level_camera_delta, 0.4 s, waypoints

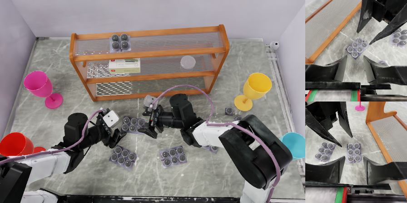R -44 798 311, -92 34 20, 22 0 98, 65. L -129 804 291, 72 41 55, 60 2 -80, 59. Camera 852, -1 90 44, 100 1 0

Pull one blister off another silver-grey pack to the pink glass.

R467510505501493500501 L510512513496503502483
